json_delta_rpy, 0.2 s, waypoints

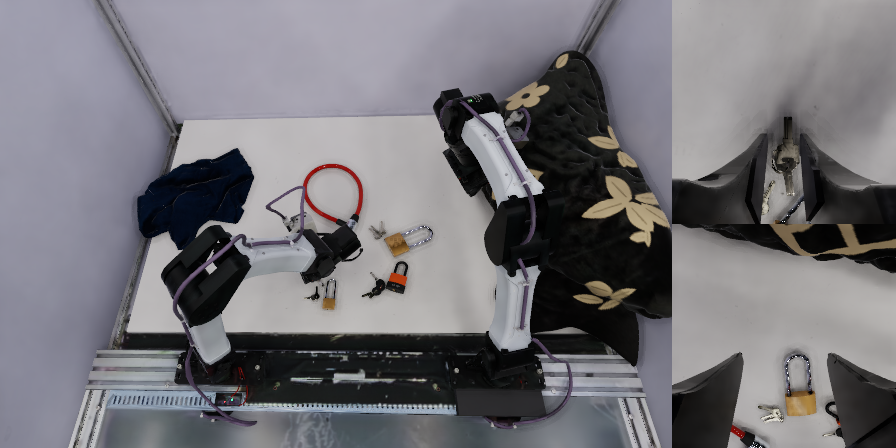R 409 -265 181, 15 -49 -86, -95 -32 1, 70. L 249 111 18, 49 28 -82, 47 -88 -2, 26. Camera -163 2 965, 50 5 -87, 2 -100 -4

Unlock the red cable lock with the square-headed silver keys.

{"right": {"position": {"x": -0.1, "y": 0.0, "z": -0.1}, "rotation": {"roll": 0.0, "pitch": 0.1, "yaw": 0.0}, "grip": 0.82}, "left": {"position": {"x": 2.9, "y": -2.1, "z": -1.6}, "rotation": {"roll": -0.7, "pitch": -0.2, "yaw": -0.4}, "grip": 0.29}}
